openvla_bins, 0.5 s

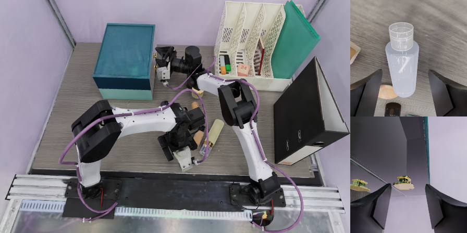R -79 -275 948, -94 -27 20, 3 -66 -75, 55. L -4 109 856, 4 57 82, -91 36 -21, 69. Camera 834, 1 -48 -88

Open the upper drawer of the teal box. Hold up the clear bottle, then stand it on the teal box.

123 127 127 128 126 128 165 126 133 134 125 127 130 203
